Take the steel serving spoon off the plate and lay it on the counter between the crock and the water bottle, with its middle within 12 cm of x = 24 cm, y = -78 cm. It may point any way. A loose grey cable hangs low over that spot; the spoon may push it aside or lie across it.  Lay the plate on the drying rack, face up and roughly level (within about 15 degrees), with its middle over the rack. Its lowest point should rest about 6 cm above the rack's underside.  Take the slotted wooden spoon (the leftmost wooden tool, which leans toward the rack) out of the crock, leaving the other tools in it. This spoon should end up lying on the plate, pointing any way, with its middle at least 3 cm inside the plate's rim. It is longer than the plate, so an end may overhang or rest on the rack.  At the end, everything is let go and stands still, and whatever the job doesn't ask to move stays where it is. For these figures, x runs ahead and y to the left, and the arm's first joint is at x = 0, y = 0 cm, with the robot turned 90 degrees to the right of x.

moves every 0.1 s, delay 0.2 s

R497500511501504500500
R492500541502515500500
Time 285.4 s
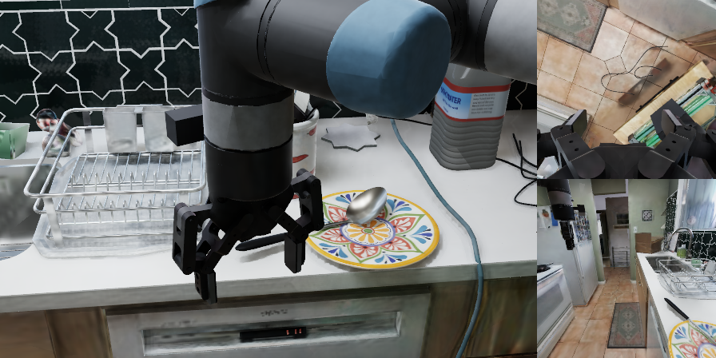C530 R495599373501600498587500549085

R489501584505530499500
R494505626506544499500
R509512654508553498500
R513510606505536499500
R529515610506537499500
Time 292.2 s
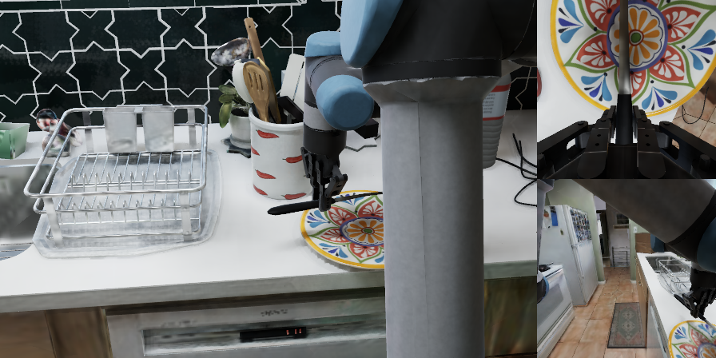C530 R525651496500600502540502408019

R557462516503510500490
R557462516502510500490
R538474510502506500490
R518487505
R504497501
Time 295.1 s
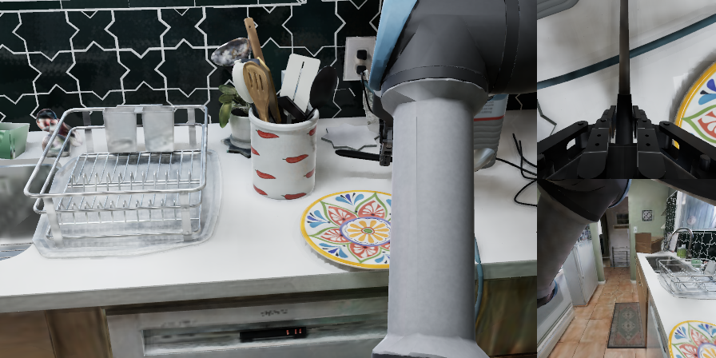C530 R562659550502599514488514402018

hold
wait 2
R500510500
R500529500
R500536500
R500525499
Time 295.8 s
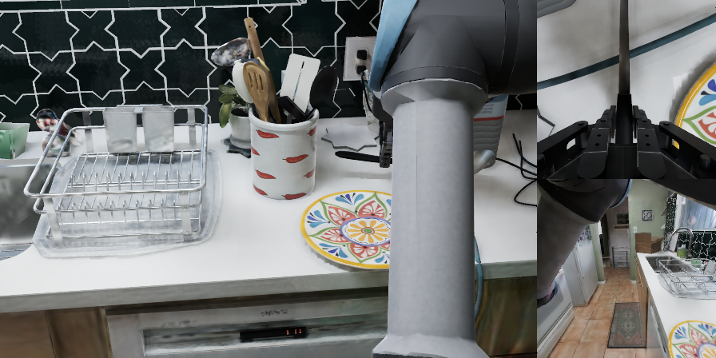C530 R562661550502599514488514402018

R500508499
R500502499
R500502499
R500502499
hold
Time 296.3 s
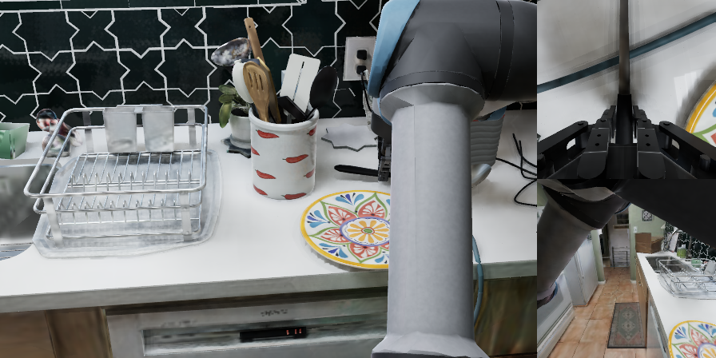C530 R562668550502599514488514402018

hold
R500501499500500500517
R500501499500500500517
R500501500500500500517
R500500500500500500509
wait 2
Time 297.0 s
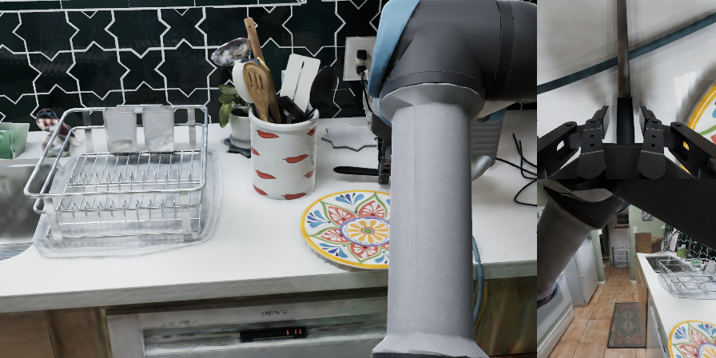C530 R562669550502599514488514402035

hold
hold
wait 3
R499477499
R499456497502500500500
R495448483509500499500
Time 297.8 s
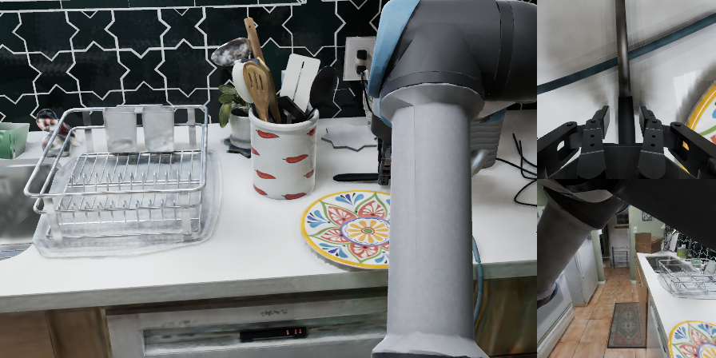C530 R562668550502599514488514402035

R491455470515500498500
R487462458519500497500
R484462457520500497500
R482465455521500497500
R481465455521500497500
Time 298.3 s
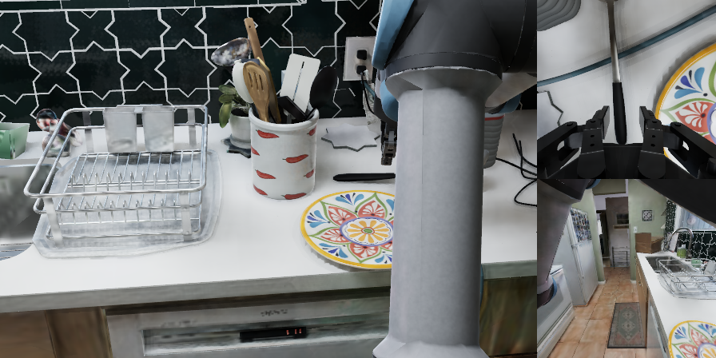C530 R559648537505594535488535407035

R481465455521500497495
R481464455521499497495
R481464454521499497493
R481465454521499497500
R481465454521500497500
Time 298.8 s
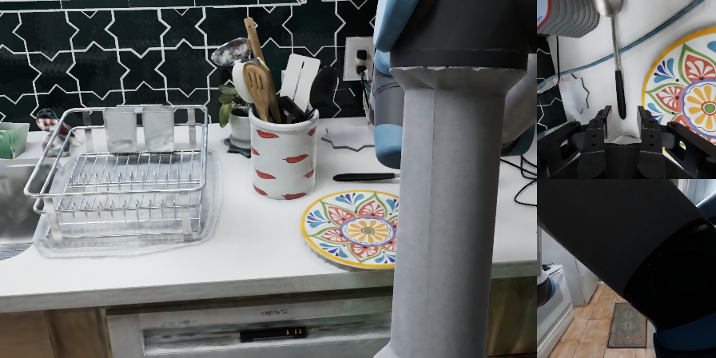C530 R553632517509577564489564424030

R481465454521499497500
R481465453521499497500
R481465453521499497500
R481465453521500497500
R482465453521500497500
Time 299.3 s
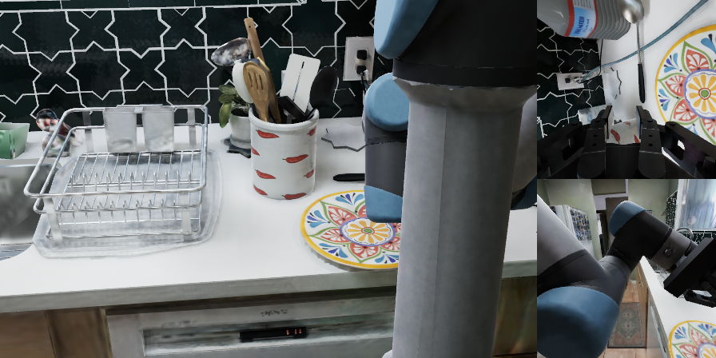C530 R547617496513551585493586450028

R487478470513499498500
R492491487505499499500
R495499499
R496499499
R496499499
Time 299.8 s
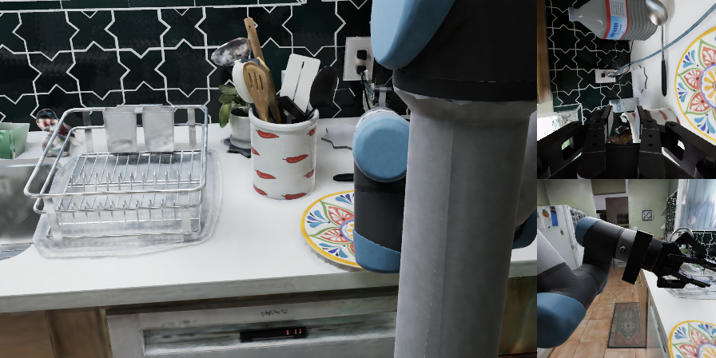C530 R543608485514534593495594466028

R496500499
R497500499
R498500499
hold
hold
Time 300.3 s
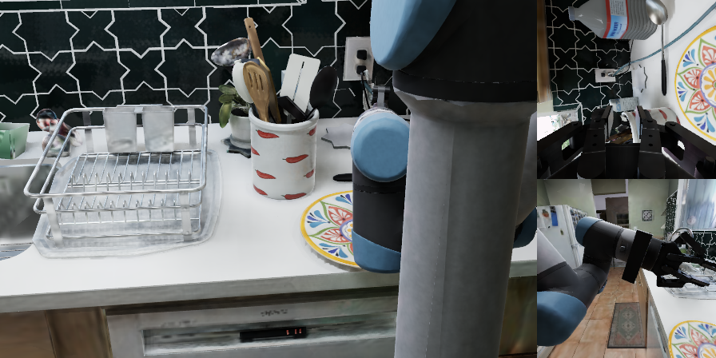C530 R543608484514534593495594466028

hold
R500502500
R500510501
R500521502
R500533503
R501543501
R501551498501500500500
R502556494
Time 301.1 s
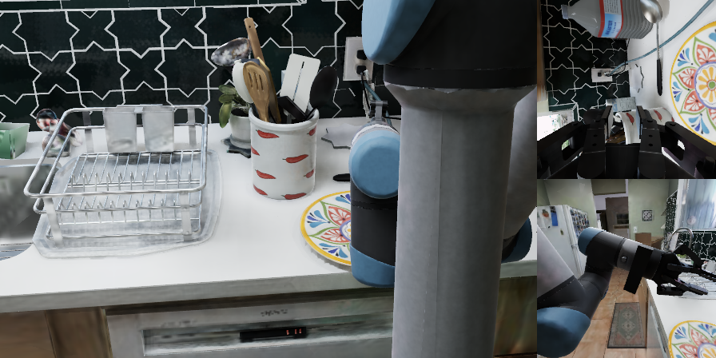C530 R542615485514534593495594466028

R503559489
R504560484
R505559479
R506556475501500500500
R506551471
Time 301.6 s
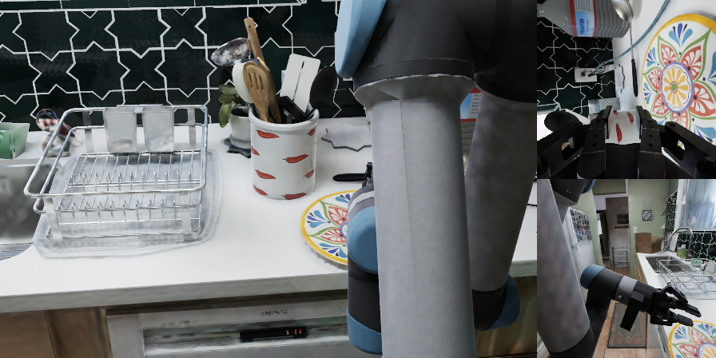C530 R543643479513533594495595468028

R506546469
R506539469
R506532470
R506525474
R505518480
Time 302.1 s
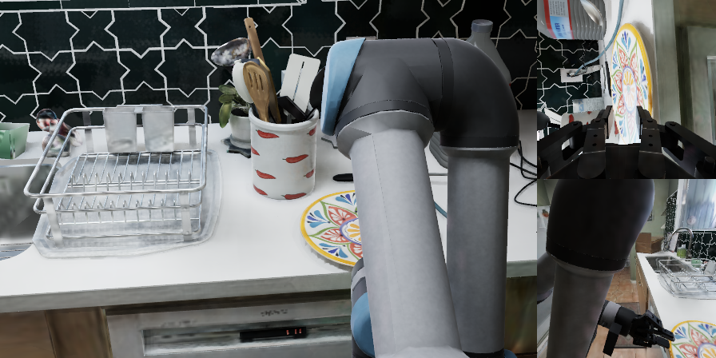C530 R543662466513531594496595469028

R505512488
R504506495
R504503499
R504501500
R503501500
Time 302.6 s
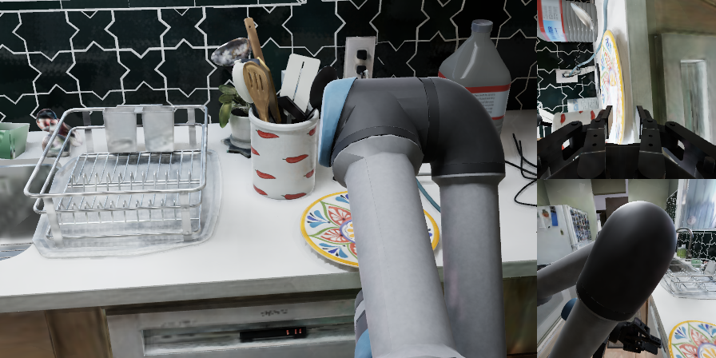C530 R544666460513531594496595469028

R503501500
R503501501
R502501501
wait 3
R502500506
R503500511
R503500514
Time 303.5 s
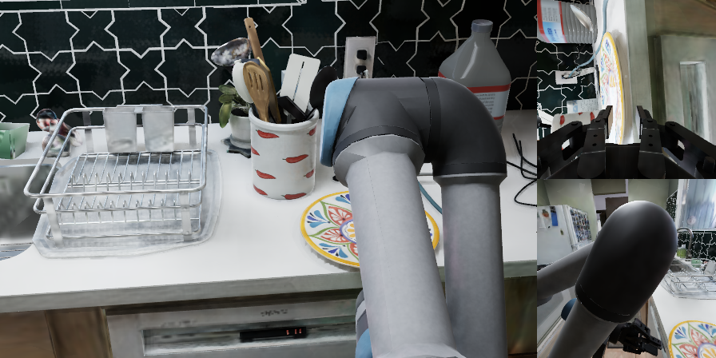C530 R545667461513532594495595468028

R502499513
R502499511
R502498511
R502498510
R501498509
